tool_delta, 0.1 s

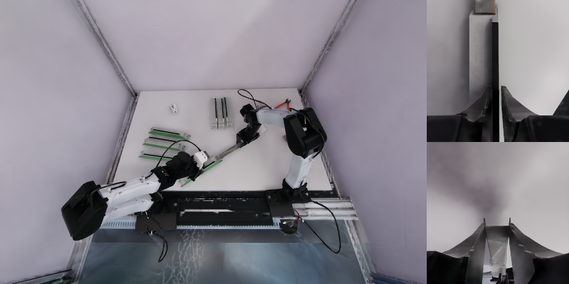R 127 818 449, -12 99 1, 56 7 -82, 26. L -81 796 293, 65 62 44, 56 0 -83, 7. Camera 852, -3 87 49, 100 3 0

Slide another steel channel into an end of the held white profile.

R495500499496503501474 L499500500500497499493
